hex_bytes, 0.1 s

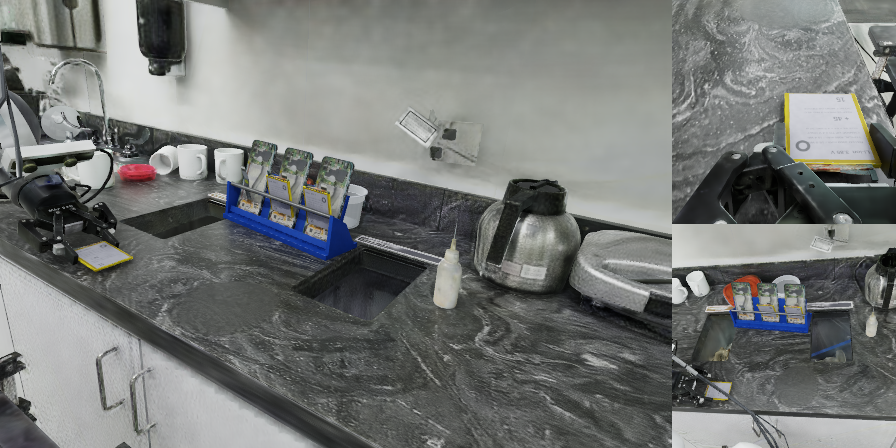R -377 311 646, 77 42 -48, -54 0 -84, 64. Camera 324, 2 34 94, 100 -7 0

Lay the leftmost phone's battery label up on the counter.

800800800800800800A83
